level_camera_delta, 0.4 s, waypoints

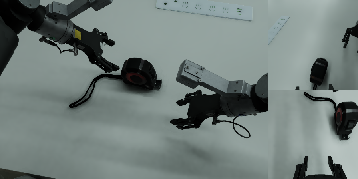R 110 760 378, -61 76 22, 33 0 94, 46. L -56 715 516, 68 73 9, 13 0 -99, 70. Camera 821, 0 86 50, 100 0 0

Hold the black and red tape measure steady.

R491503505500494499499 L512503504500504502500
